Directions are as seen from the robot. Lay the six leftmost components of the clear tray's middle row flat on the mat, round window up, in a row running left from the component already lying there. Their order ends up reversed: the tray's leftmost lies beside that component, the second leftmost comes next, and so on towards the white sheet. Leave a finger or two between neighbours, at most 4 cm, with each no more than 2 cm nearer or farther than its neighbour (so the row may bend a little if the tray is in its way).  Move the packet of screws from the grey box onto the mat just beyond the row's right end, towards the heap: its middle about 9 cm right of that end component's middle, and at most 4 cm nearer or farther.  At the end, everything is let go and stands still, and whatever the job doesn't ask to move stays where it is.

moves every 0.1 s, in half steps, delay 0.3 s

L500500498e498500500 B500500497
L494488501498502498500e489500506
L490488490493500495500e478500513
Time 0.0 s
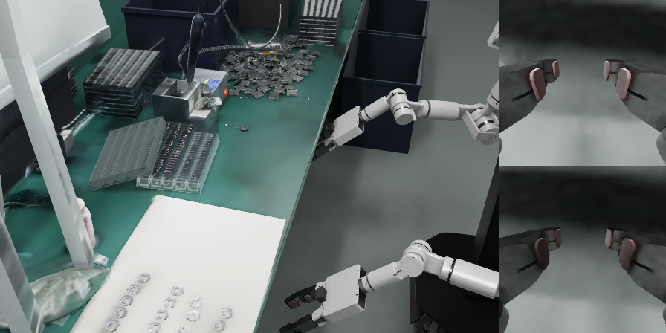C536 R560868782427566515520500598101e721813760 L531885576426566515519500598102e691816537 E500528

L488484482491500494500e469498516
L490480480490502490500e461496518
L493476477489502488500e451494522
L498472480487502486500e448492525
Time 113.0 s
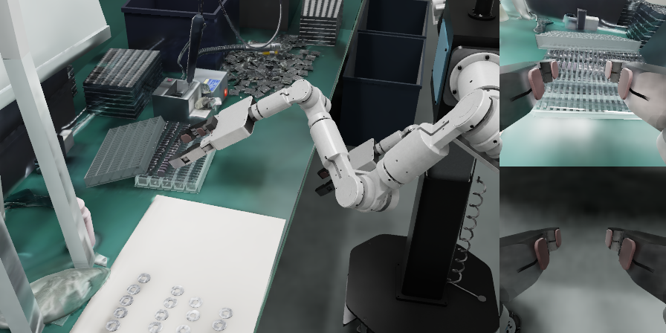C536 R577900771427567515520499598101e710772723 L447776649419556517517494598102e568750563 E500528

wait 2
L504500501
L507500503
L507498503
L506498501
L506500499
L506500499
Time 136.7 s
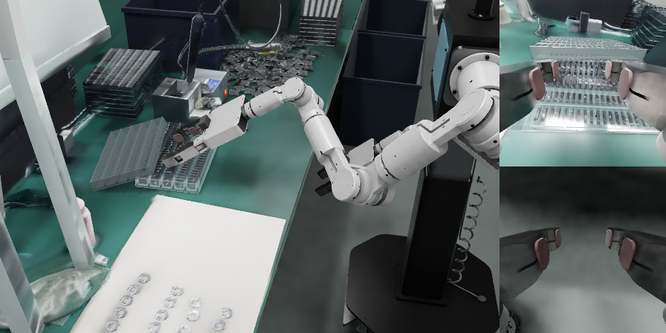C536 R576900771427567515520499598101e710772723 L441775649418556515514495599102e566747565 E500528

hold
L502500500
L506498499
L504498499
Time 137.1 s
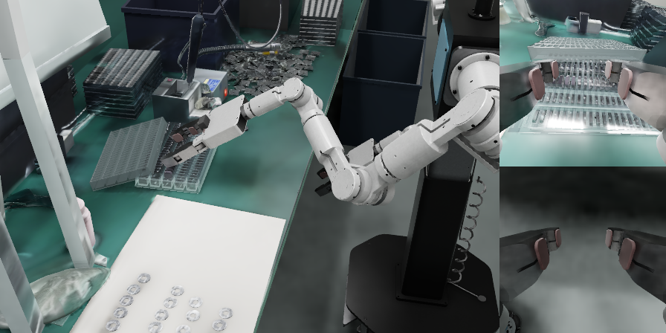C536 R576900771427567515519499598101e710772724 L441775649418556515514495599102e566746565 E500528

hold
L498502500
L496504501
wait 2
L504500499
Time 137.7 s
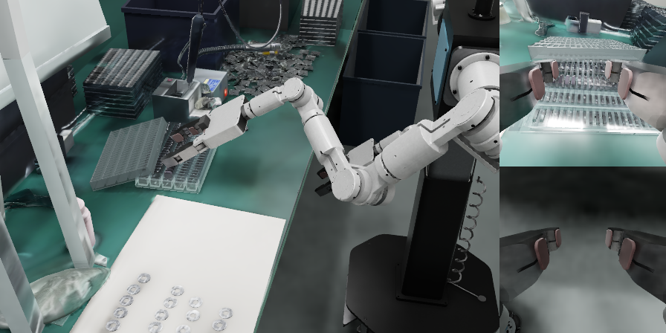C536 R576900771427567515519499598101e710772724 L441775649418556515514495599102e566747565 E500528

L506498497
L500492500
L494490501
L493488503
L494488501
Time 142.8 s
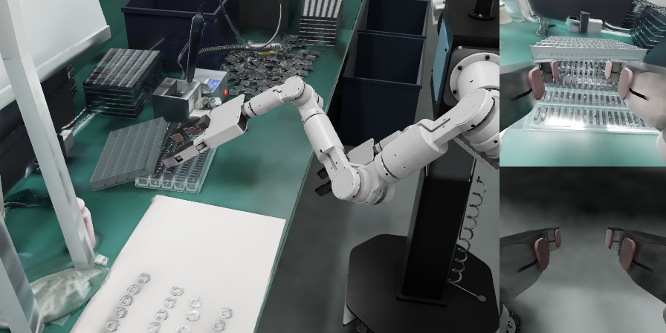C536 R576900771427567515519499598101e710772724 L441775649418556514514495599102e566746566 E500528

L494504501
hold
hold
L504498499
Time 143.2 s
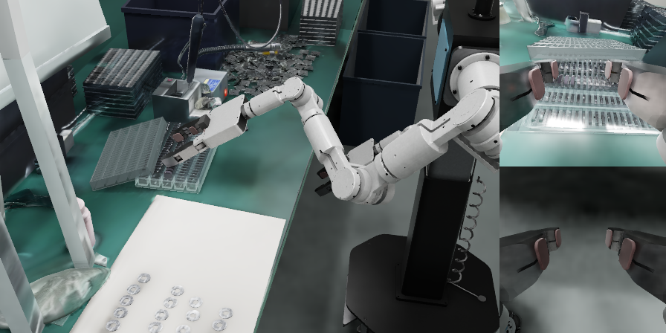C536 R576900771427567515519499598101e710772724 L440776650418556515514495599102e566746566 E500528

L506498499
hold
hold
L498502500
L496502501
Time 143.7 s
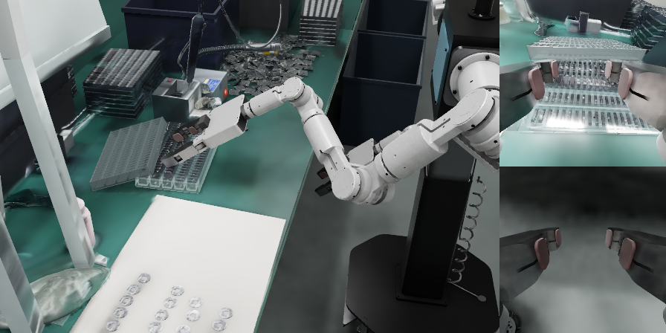C536 R576900771427567515519499598101e710772724 L441776650418556515514495599102e566746566 E500528

hold
hold
L502498500
L504496499
L500492500
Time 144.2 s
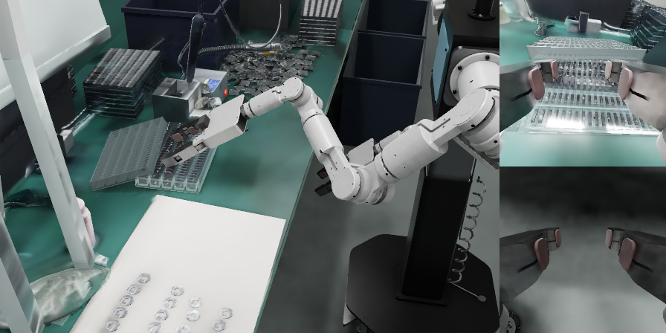C536 R576900771427567515519499598101e710772724 L441776650418556515514495599102e566746566 E500528

L496488501
L494488501
L494488501
L498492500
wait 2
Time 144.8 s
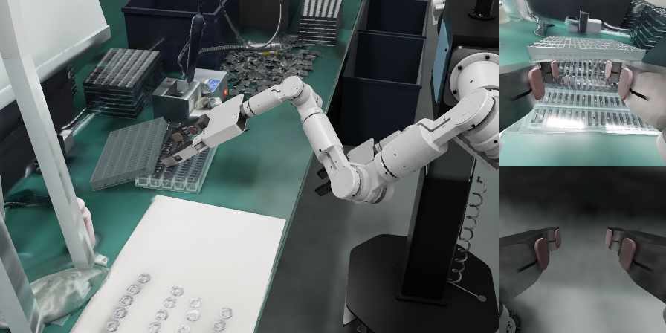C536 R576900771427567515519499598101e710772724 L440774650419556515514494599102e565745566 E500528

hold
L497498496
L497498494
L499498494
L499498496
L497500494
L497500494
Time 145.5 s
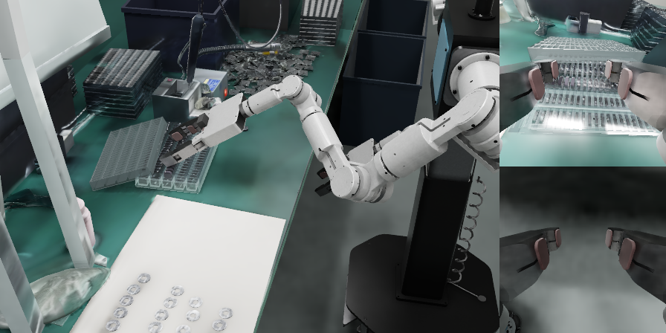C536 R576900771427567515519499598101e710772724 L440775649419557514514494599102e565745566 E500528

L499498494
L499498496
hold
hold
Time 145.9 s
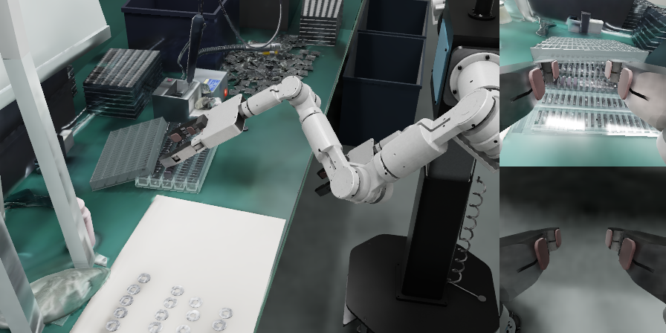C536 R576900771427567515519499598101e710772724 L439775648419557514514494599102e565745565 E500528

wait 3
L504500501
L507498505
L507498507
L507498505
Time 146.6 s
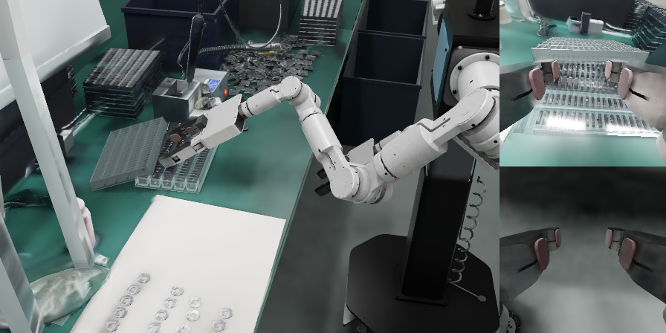C536 R576900771427567515519499598101e710772724 L439774648419557514513494599102e565745565 E500528

L507498505
L507500505
L507500505
L505500503
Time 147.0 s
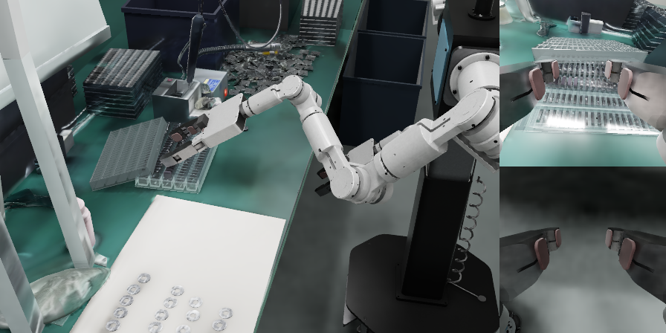C536 R576900771427567515519499598101e710772724 L440774648419557514513495599102e565745566 E500528

L502502502
L502504500
L504504499
L504504499
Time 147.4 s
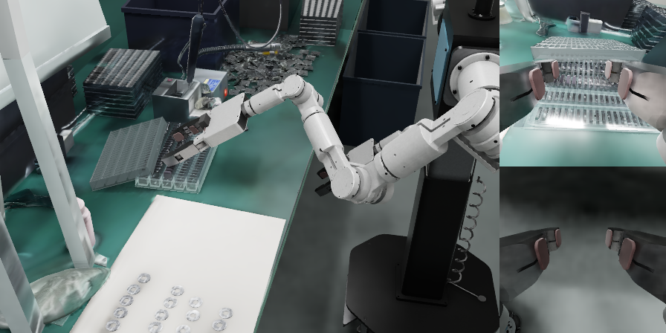C536 R576900771427567515519499598101e710772724 L441775649419557514514495599102e565746566 E500528

L504502499
L504502499
L502504500
L500506500
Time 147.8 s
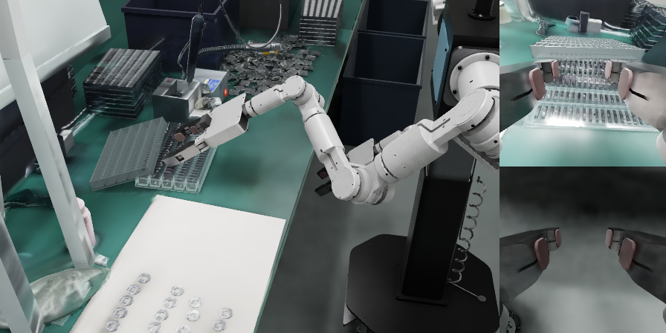C536 R576900771427567515519499598101e710772724 L442775649419556514514495599102e566746566 E500528

L500506500
L500506500
hold
hold
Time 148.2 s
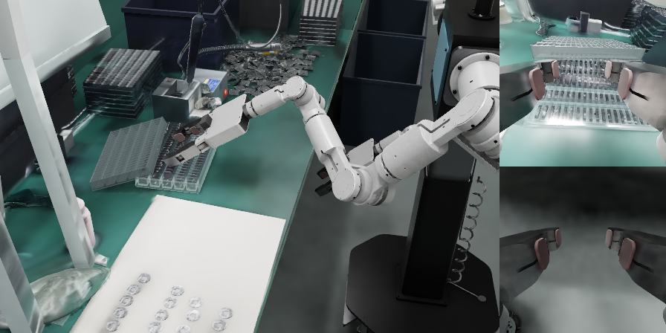C536 R576900771427567515519499598101e710772724 L442775649418556514514495599102e566747566 E500528

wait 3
L498500502
L496502503
L496502501
L496500499
L496502501
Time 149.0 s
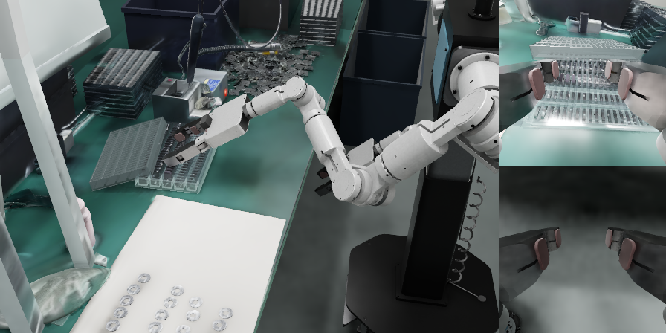C536 R576900771427567515519499598101e710772724 L442775649418556515514495599102e566747565 E500528

L496502501
L496502501
L494502501
L496502501
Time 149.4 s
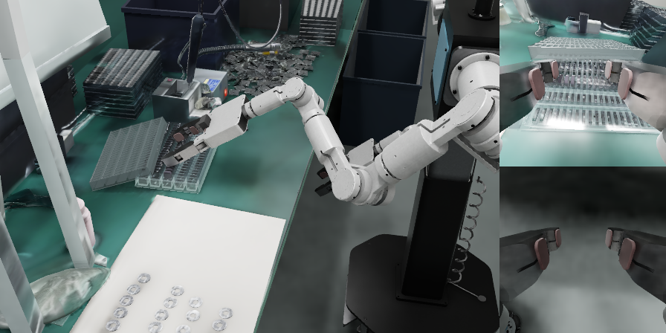C536 R576900771427567515519499598101e710772724 L441775650418555515515495599102e566746566 E500528

hold
hold
hold
hold
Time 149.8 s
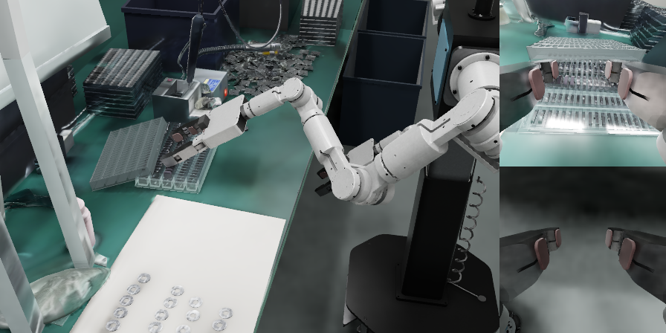C536 R576900771427567515519499598101e710772724 L440775650418555515514495599102e566746566 E500528

hold
hold
L502498500
L504498497
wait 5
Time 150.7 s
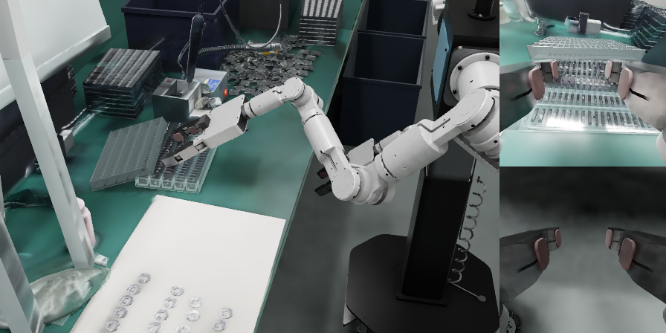C536 R576900771427567515519499598101e710772724 L441775650418556515514495599102e566746566 E500528

hold
L498500500
L496502503
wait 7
L502498498
L504498497
L502498500
hold
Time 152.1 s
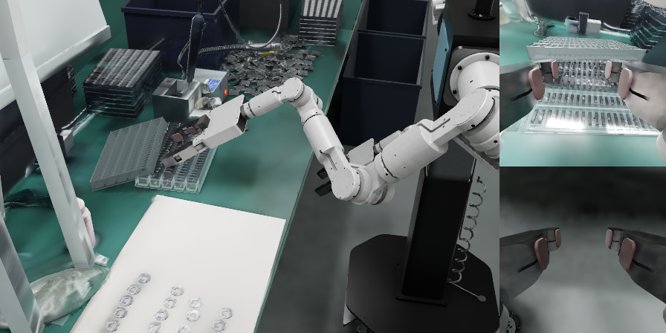C536 R576900771427567515519499598101e710772724 L441776650418556515514495599102e566746566 E500528

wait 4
L498500500
L496502501
L494500501
L496500501
hold
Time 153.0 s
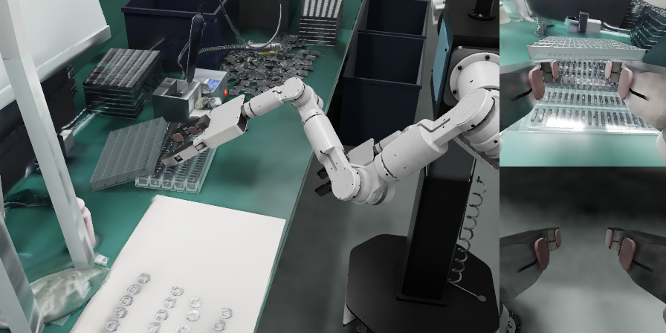C536 R576900771427567515519499598101e710772724 L441776650418556515514495599102e566746566 E500528

hold
hold
L502498500
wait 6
L500500500
L498502500
L496502501
hold
hold
L502498500
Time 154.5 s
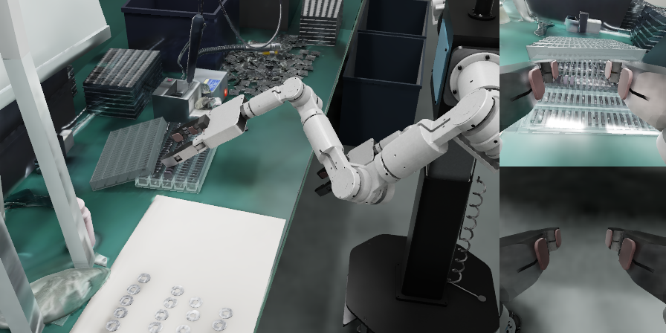C536 R576900771427567515519499598101e710772724 L440776650418556515514495599102e566746566 E500528

L504496499
L504498499
hold
hold
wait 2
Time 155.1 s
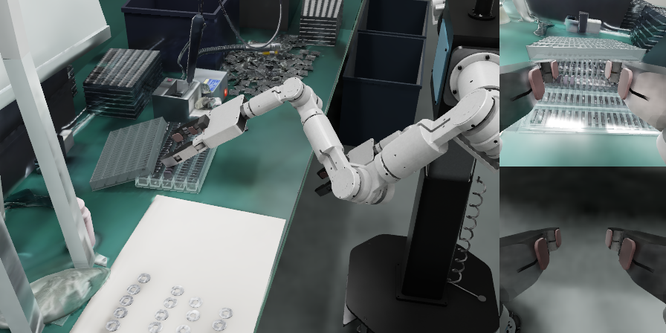C536 R576900771427567515519499598101e710772724 L440776650418556515514495599102e566746566 E500528

hold
L498500500
L496502501
hold
hold
hold
L500500500
L502498500
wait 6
L498492500
L494488501
L494486501
L494486501
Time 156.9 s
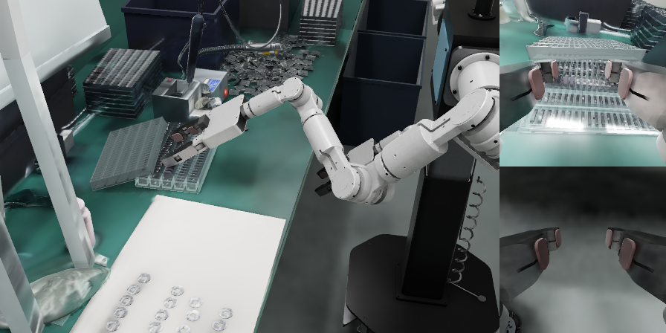C536 R576900771427567515519499598101e710772724 L440776650418556515514494599102e566746566 E500528

L496492499
L497494496
L499496494
L499496494
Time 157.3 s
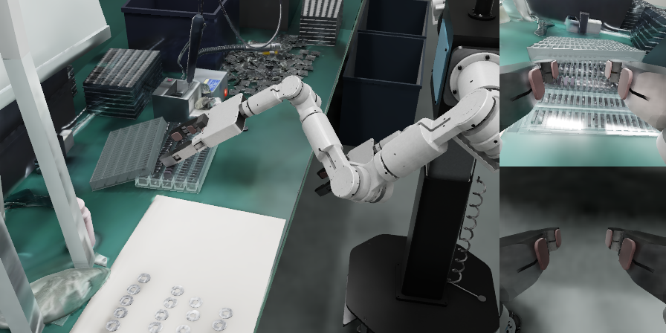C536 R576900771427567515519499598101e710772724 L440775650419556515514494599102e565745566 E500528

L499498494
L499498494
L499498494
L499498496
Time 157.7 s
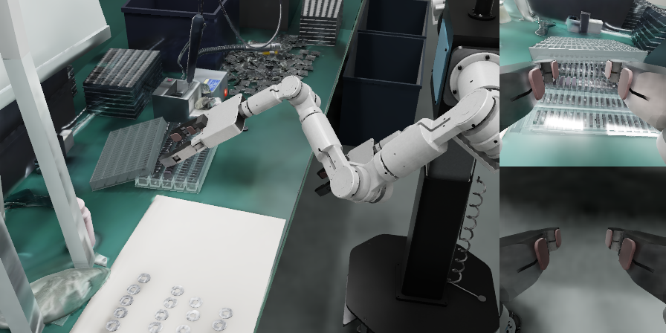C536 R576900771427567515519499598101e710772724 L439775649419557514513494599102e565745566 E500528

hold
hold
hold
hold
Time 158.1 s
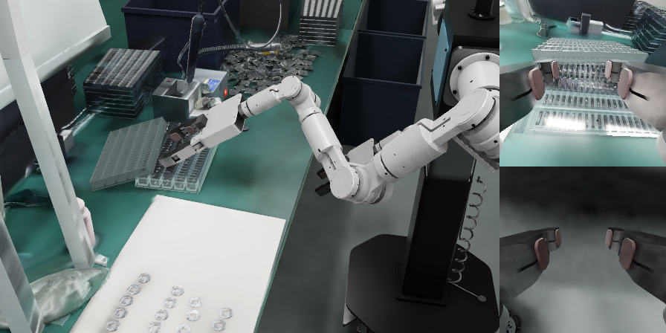C536 R576900771427567515519499598101e710772724 L439775648420558515514495599102e564743567 E500528

L502498508498502492500
L503498518497502482500
L502494512498498488500
L501496506
L504510501e495498487
L506514499e497502482
L502506500
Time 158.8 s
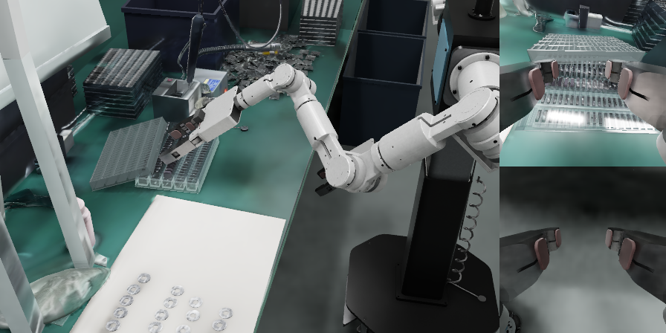C536 R577900771427567515520499598101e710772723 L440773651423563514514495599102e562739569 E500528

L498504500
L496504501
L496502501
hold
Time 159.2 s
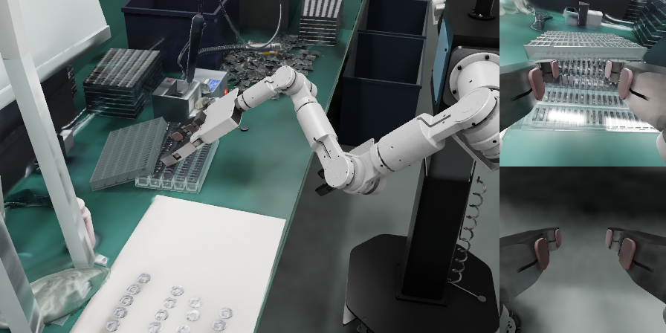C536 R577900771427567515520499598101e710772723 L440775651423563514514495599102e561739569 E500528

hold
L502500498
L504498499
hold
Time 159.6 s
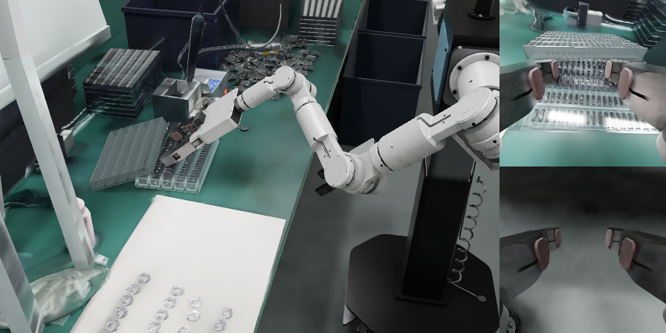C536 R577900771427567515520499598101e710772723 L440775651423563514514495599102e561739569 E500528

hold
L498502500
L498502500
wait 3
L502498500
hold
hold
L500500500
L498502500
hold
hold
L502500498
L504498497
L498494500
L493488504
L492486502
L494488499
L498492498500502502500
L499494496501502506500
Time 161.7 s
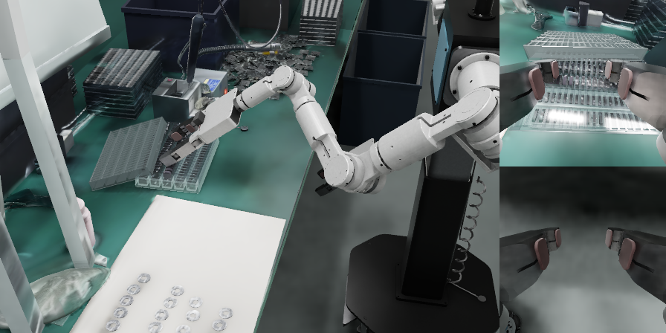C536 R577900771427567515520499598101e710772723 L439775651424563514513495599102e561738568 E500528

L500498492501500506500
L503500493501500506500
L501498496499500506500
L501500494499500506500
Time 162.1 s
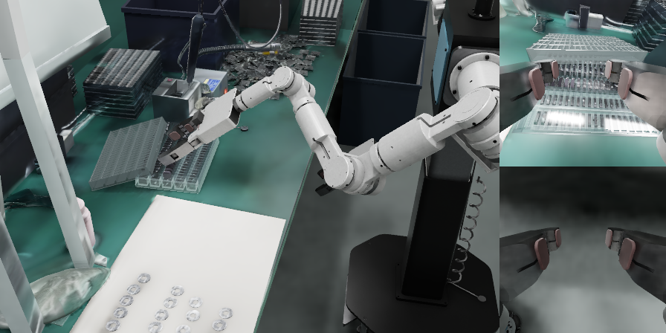C536 R577900771427567515520499598101e710772723 L439775649422561514514494599102e561740567 E500528

L501498496
L503500495501500504500
hold
hold
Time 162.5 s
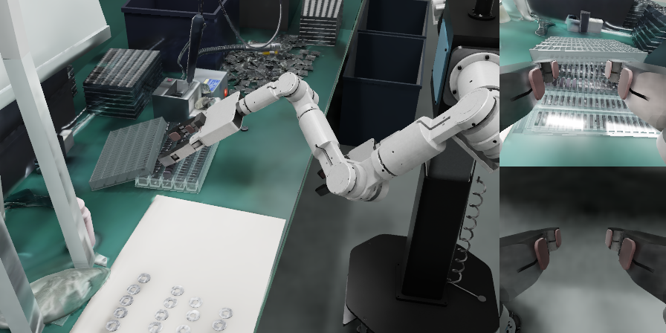C536 R577900771427567515520499598101e710772723 L439774648419558514514494599102e562743565 E500528

hold
hold
L501500506498500492500
L505500513496500480500
